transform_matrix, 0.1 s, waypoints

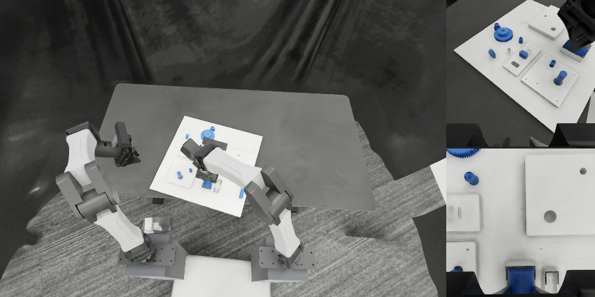R 277 45 38, 30 -8 -95, -28 -96 -1, 29. L 332 322 106, 30 -70 -65, -92 -39 1, 26. Camera -92 -14 961, 49 0 -87, 2 -100 1
right matrix: 0.912 -0.282 0.297 0.277 -0.270 -0.959 -0.081 0.045 0.308 -0.006 -0.951 0.038; gripper: 0.029
left matrix: 0.258 -0.920 0.295 0.332 -0.595 -0.392 -0.702 0.322 0.761 0.006 -0.648 0.106; gripper: 0.026

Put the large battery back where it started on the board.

right matrix: 0.915 -0.277 0.293 0.277 -0.265 -0.961 -0.081 0.045 0.304 -0.004 -0.953 0.053; gripper: 0.000
left matrix: 0.263 -0.918 0.297 0.333 -0.593 -0.397 -0.701 0.321 0.761 0.008 -0.648 0.107
